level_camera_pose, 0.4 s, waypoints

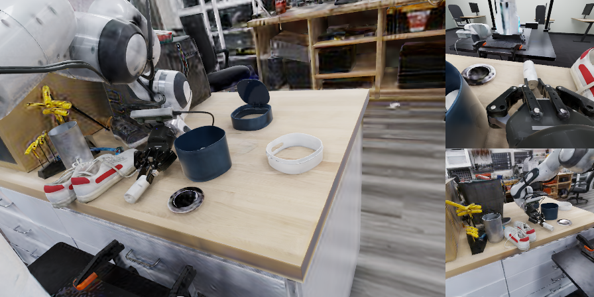R -304 408 680, -30 37 -88, -95 -1 32, 27. Camera 431, -10 47 88, 98 21 0
R424602420470537412405499532027

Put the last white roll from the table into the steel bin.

R419566424479572434404499529001
